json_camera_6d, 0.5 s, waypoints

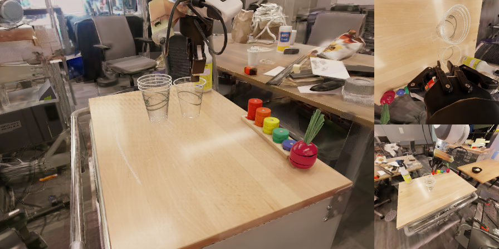R 18 -129 643, -2 68 73, -14 -73 67, 27. Camera 334, -3 -88 -47
{"arm": {"position": [0.018, -0.129, 0.643], "rotation": [-0.989, 0.092, -0.113, -0.144, -0.728, 0.670], "gripper": 0.027}}

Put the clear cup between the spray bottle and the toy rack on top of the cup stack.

{"arm": {"position": [0.013, -0.094, 0.682], "rotation": [-0.989, 0.092, -0.114, -0.145, -0.729, 0.669], "gripper": 0.026}}
